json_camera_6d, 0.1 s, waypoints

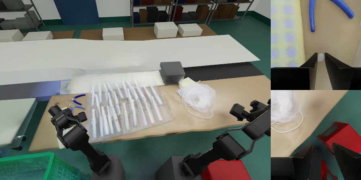R 576 171 679, 12 40 91, 77 54 -34, 37. L -414 222 877, -10 26 96, 91 -38 19, 11. Camera 843, 1 -64 -77
{"right": {"position": [0.576, 0.171, 0.679], "rotation": [0.629, -0.739, 0.243, 0.768, 0.541, -0.342], "gripper": 0.037}, "left": {"position": [-0.414, 0.222, 0.877], "rotation": [-0.414, -0.888, 0.199, 0.905, -0.378, 0.194], "gripper": 0.011}}

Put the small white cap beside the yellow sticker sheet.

{"right": {"position": [0.576, 0.171, 0.679], "rotation": [0.625, -0.741, 0.248, 0.771, 0.535, -0.344], "gripper": 0.037}, "left": {"position": [-0.414, 0.226, 0.881], "rotation": [-0.416, -0.887, 0.198, 0.904, -0.380, 0.197], "gripper": 0.000}}
